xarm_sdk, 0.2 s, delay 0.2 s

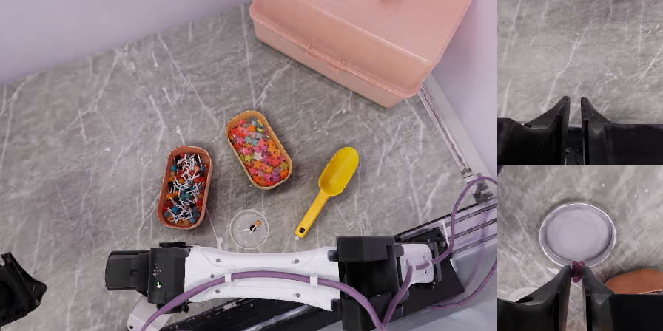R 147 130 67, -16 22 -96, 74 67 3, 13. L 209 383 153, 37 2 -93, 6 -100 0, 13. Camera 146 -8 752, 23 -7 -97, -35 -94 -1
right.set_servo_cartesian([147.0, 130.3, 67.4, 178.2, -16.0, 132.9])
right.set_gripper_position(126)
left.set_servo_cartesian([208.9, 382.6, 153.4, -179.8, -21.8, 3.1])
left.set_gripper_position(129)

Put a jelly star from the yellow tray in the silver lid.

right.set_servo_cartesian([140.6, 147.2, 52.3, 177.9, -16.7, 132.2])
right.set_gripper_position(61)
left.set_servo_cartesian([209.0, 382.6, 153.5, -179.8, -21.8, 3.2])
left.set_gripper_position(119)
